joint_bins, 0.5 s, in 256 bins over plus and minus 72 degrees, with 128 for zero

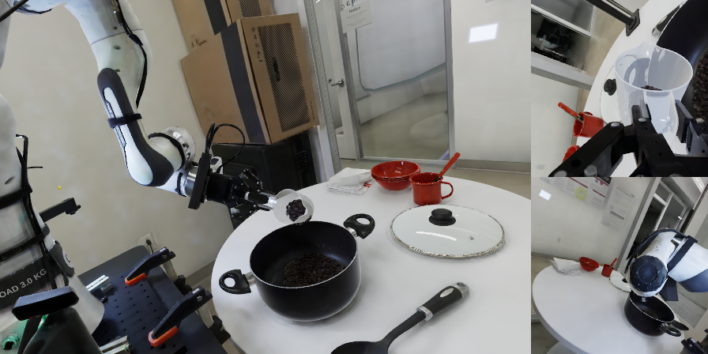R joints 28 31 1 -139 -92 113 52, 465 13 195, 52 -77 -37, -57 1 -82, 26. Camera 119 -521 470, 52 79 -31, 76 -60 -24

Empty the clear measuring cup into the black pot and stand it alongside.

124 125 124 120 110 130 163 0
